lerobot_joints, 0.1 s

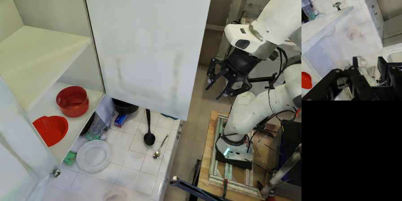R joints -5 -38 33 -78 17 70 -27, 192 312 731, 37 12 -92, -86 43 -29, 32. Camera 229 827 1214, 21 -64 -74, -95 -31 0
{"j1.pos": -5.0, "j2.pos": -38.1, "j3.pos": 32.8, "j4.pos": -78.4, "j5.pos": 17.2, "j6.pos": 70.0, "j7.pos": -27.2, "grip.pos": 39}

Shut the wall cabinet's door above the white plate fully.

{"j1.pos": 0.2, "j2.pos": -42.5, "j3.pos": 23.3, "j4.pos": -85.2, "j5.pos": 19.5, "j6.pos": 68.9, "j7.pos": -29.9, "grip.pos": 39}
